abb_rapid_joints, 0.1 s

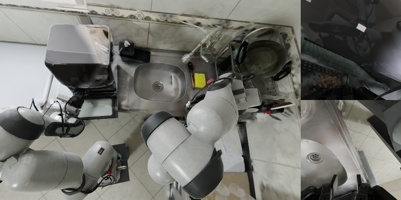R joints -92 -31 36 -157 40 98 43, 232 -358 199, 14 54 -83, -84 51 19, 40. L joints 48 21 -11 -154 -112 94 147, 492 262 166, 87 -50 4, -46 -75 48, 0. Camera 97 -13 1014, 25 -12 -96, -16 -98 8
T_ROB_R: MoveAbsJ [-91.9,-31.0,36.0,-156.8,40.1,98.1,42.6], vmax, fine, tool0;
T_ROB_R: g_MoveTo 40.1;
T_ROB_L: MoveAbsJ [47.9,20.9,-10.5,-153.6,-111.7,93.8,147.3], vmax, fine, tool0;
T_ROB_L: g_MoveTo 0.0;

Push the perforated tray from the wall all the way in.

T_ROB_R: g_MoveTo 39.7;
T_ROB_L: MoveAbsJ [48.0,20.3,-10.5,-154.2,-111.7,93.4,147.2], vmax, fine, tool0;
